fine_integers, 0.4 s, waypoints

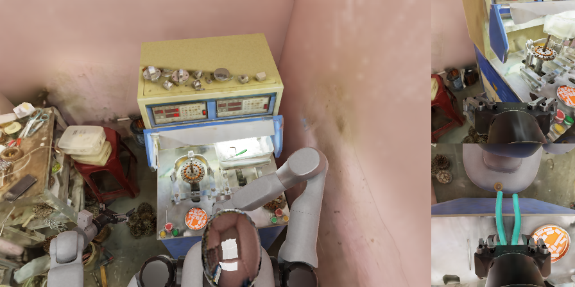R 265 33 16, 16 11 -98, -15 99 8, 61. L 293 439 164, 73 -32 -60, -39 -92 2, 101. Camera -92 29 1226, 56 2 -83, 2 -100 -1
26500,3266,1573,-2127,29582,1444,6100,29259,43870,16448,26017,-5175,12842,10100

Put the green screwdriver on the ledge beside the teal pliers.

27310,2443,6716,-3758,29240,1471,6098,29259,43870,16448,26017,-5175,12842,10100
